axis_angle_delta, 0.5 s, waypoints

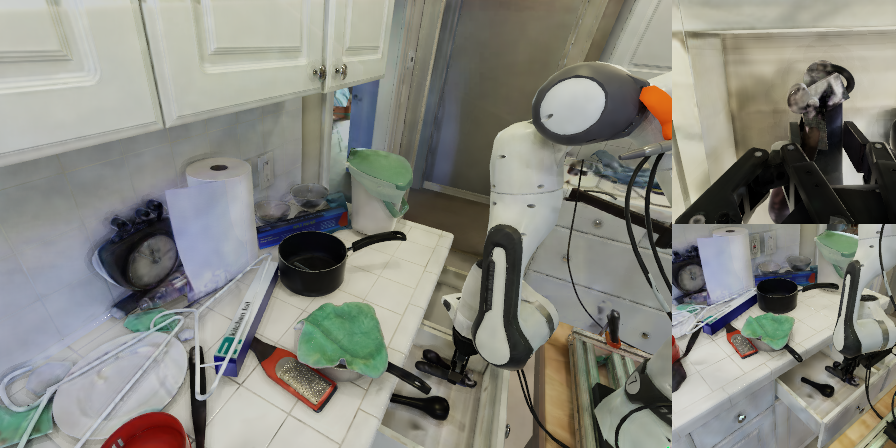R 297 -82 -134, -1 1 -100, -1 100 1, 38. Camera 347 535 598, 39 -76 -52, -87 -49 6

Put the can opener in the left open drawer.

position: 0.2 0.2 -2.1; rotation: -0.35 -0.18 0.92 1.4; gripper: 0.0
